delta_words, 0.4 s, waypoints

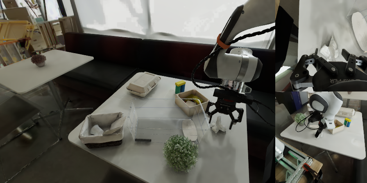R 343 551 494, -20 91 -35, -87 0 50, 81. Camera 573, -4 56 83, 100 7 0

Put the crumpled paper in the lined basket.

R down 2 away 1 tipaway 0 open 1
